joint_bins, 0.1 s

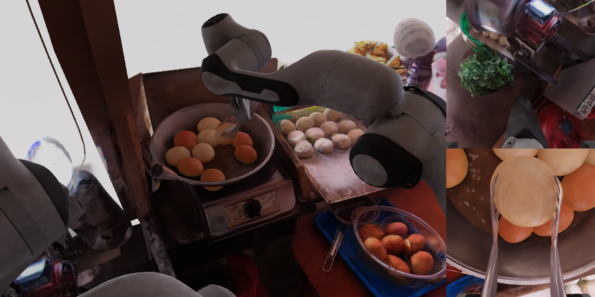R joints 40 41 -12 -59 -6 88 -1, 615 36 320, -6 -31 -95, 97 -23 1, 49. L joints 32 -59 15 -153 13 95 35, 154 512 408, 0 -1 -100, 75 -66 0, 78. Camera -242 279 983, 72 -15 -67, -20 -98 0

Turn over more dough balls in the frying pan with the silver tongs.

131 127 128 126 121 130 118 155 128 128 128 128 128 128 128 255
